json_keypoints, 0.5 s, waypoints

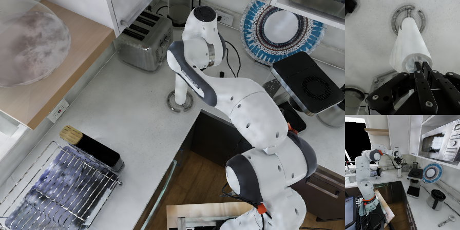R 658 213 309, 20 14 -97, -58 81 0, 10. Camera 7 275 1143, 45 -1 -89, -3 -100 0
{"arm": {"points": [634.3, 195.8, 425.7, 666.7, 200.8, 309.4, 649.5, 225.0, 309.4]}}

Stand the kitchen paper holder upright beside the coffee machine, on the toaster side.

{"arm": {"points": [635.0, 197.0, 462.3, 664.7, 205.9, 345.9, 652.9, 222.5, 345.9]}}
